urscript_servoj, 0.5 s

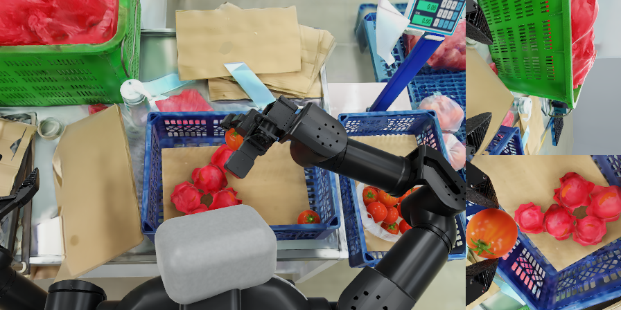R joints -73 -47 69 -123 18 16 81, 451 -54 447, 27 28 -92, 50 77 38, 71. L joints 0 10 60 -137 -10 57 -88, 377 455 509, 90 -34 -26, -35 -94 1, 92. Camera 12 -26 1397, 38 -1 -92, -2 -100 1
servoj([-1.2657, -0.8120, 1.2018, -2.1420, 0.3073, 0.2726, 1.4161]) # right
rq_move(59) # right
servoj([0.0072, 0.1832, 1.0434, -2.3954, -0.1718, 1.0000, -1.5389]) # left
rq_move(0) # left

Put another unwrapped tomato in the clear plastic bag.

servoj([-1.2750, -1.0244, 1.1287, -2.1642, 0.1742, 0.0458, 1.4471]) # right
rq_move(69) # right
